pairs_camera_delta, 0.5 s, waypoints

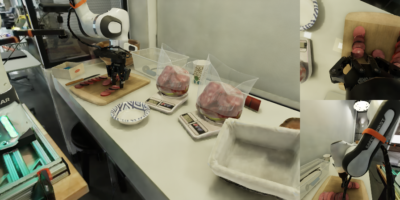R -162 -74 967, -8 95 32, -83 -24 50, 47. Camera 416, -3 -88 -47

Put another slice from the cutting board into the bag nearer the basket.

position x=+31 y=-53 z=-57 rotation rx=+0.1 ry=+0.0 rz=+0.0 grip=-41
